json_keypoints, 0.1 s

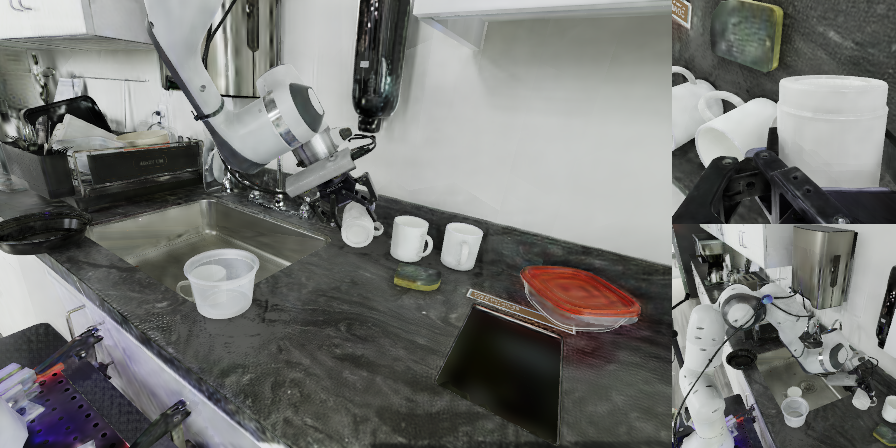R 625 -161 233, 33 -43 -84, -32 79 -53, 68. Camera 24 -474 499, 79 49 -37, 55 -83 7
{"arm": {"points": [585.7, -108.9, 333.3, 639.3, -195.3, 255.8, 611.4, -126.0, 209.3]}}

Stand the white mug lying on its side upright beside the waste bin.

{"arm": {"points": [586.9, -108.5, 331.6, 634.3, -179.5, 244.0, 619.6, -142.1, 218.6]}}
